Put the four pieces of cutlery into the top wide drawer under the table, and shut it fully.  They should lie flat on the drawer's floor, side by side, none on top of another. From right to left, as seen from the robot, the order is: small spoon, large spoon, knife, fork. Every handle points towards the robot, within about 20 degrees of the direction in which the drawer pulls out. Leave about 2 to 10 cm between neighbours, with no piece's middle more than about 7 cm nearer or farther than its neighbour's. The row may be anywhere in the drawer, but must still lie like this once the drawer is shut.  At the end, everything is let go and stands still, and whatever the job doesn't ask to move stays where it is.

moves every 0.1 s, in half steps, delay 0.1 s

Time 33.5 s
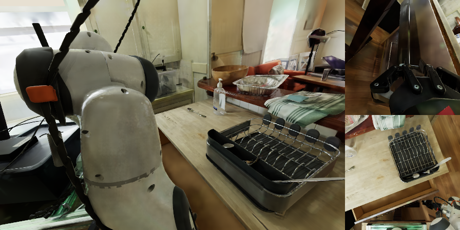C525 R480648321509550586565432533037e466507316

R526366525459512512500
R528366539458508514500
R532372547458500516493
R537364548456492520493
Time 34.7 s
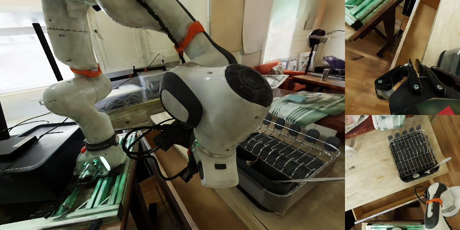C525 R505588332477589539569487571016e445453360

R568428567468510501500
R566448567470516495500
R568466565471522489500
R572480565471526485500
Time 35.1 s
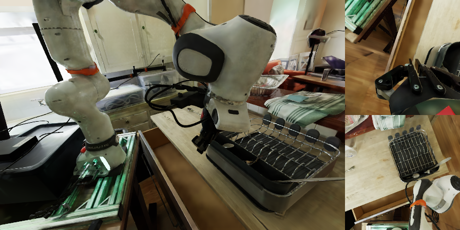C525 R516577341477594524573501568014e438449366

R574490570470530479500
R569496571472532477500
R545500557480524482500
R535500554484522482500
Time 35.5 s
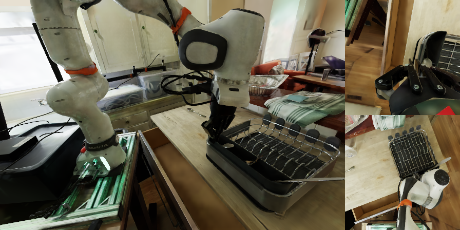C525 R528575349486598512583505555014e437449369

R532498545486520483500
R532498543486518483500
R524498543487514485500
R516506538491510487500
